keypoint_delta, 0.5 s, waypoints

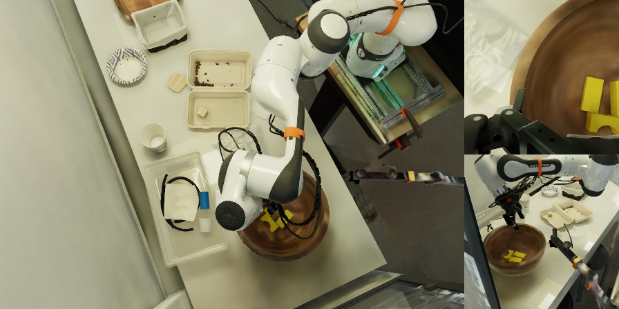R 96 1104 178, 29 90 32, 74 0 -67, 88. Camera 1296, 0 97 25, 100 0 0

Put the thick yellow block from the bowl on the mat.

R541542447504506477475506504
